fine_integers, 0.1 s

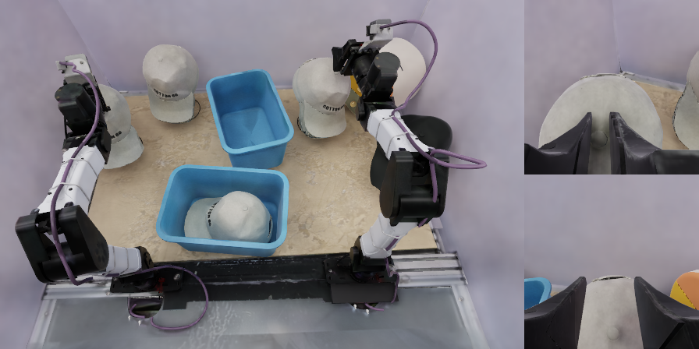R 537 -275 357, 97 21 15, 22 -97 -13, 46. L 437 431 321, 91 41 -7, 39 -91 -14, 16. Camera -171 -28 893, 50 -1 -87, -4 -100 -1
53667,-27520,35673,-18997,-741,-21686,4574,43687,43053,32066,-20395,-2855,-18394,1589

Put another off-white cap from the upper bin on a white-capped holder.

53668,-27526,35673,-19001,-733,-21698,4568,44315,44323,31021,-19665,-3931,-18663,58
